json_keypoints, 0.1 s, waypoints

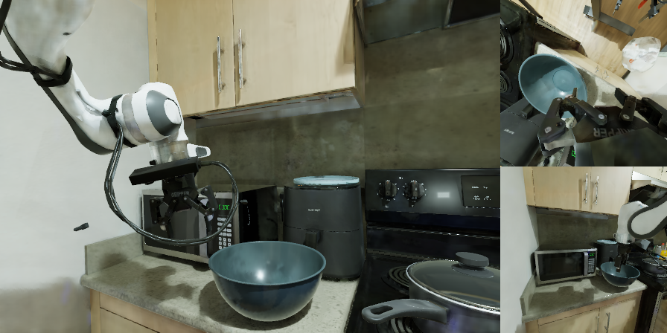R 492 63 208, 12 -15 -98, -35 92 -19, 87. Camera 6 -291 366, 92 38 0, 38 -92 -3
{"arm": {"points": [477.2, 81.0, 325.4, 510.7, 13.4, 217.7, 473.2, 112.0, 197.7]}}

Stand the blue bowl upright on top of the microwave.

{"arm": {"points": [517.3, 73.9, 293.6, 558.0, 5.5, 189.0, 506.4, 96.5, 164.6]}}
